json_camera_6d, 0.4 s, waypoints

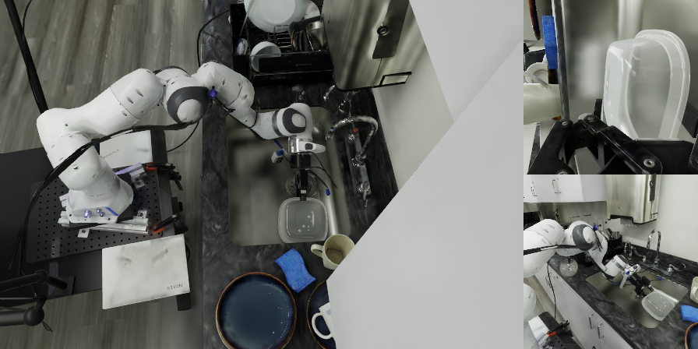R 139 95 1325, 0 99 -10, -4 10 99, 82. Camera 1152, 1 -45 -89
{"arm": {"position": [0.139, 0.095, 1.325], "rotation": [-0.999, -0.004, -0.043, -0.043, 0.105, 0.994], "gripper": 0.082}}

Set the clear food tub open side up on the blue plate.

{"arm": {"position": [0.131, 0.098, 1.251], "rotation": [-0.999, 0.043, -0.033, -0.025, 0.184, 0.983], "gripper": 0.054}}
